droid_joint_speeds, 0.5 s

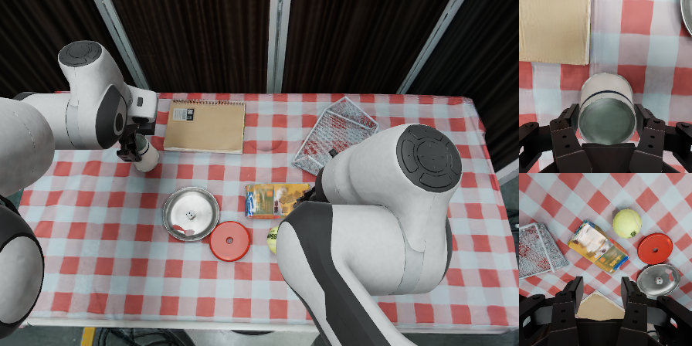R joints 10 -31 3 -158 16 143 96, 403 -143 259, 24 20 -95, -64 77 0, 40. L joints 0 27 0 -116 1 142 44, 602 247 73, 0 0 -100, -100 0 0, 55. Camera 171 -43 896, 40 -1 -92, -1 -100 0

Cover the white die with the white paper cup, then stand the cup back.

[0.00, 0.00, 0.00, 0.00, 0.00, 0.00, 0.00, 0.53, 0.00, -0.05, 0.00, 0.00, 0.00, -0.05, 0.00, 0.35]
